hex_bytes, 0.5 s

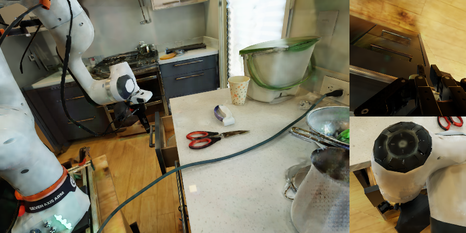R -211 457 713, 12 99 3, -39 2 92, 11. Camera 373, -8 49 87, 99 16 0

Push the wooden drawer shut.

5C974F8518407677FFF27
